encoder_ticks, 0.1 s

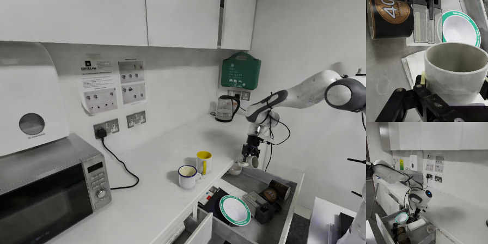R joints -25 19 -2 -115 29 110 -23, 497 -136 15, -10 55 -83, 37 79 48, 68. Camera 247 775 612, 59 -72 -36, -78 -63 0
1764,2269,2024,741,2384,3300,1790,68

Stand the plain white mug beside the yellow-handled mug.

1739,2316,2021,833,2454,3183,1901,28
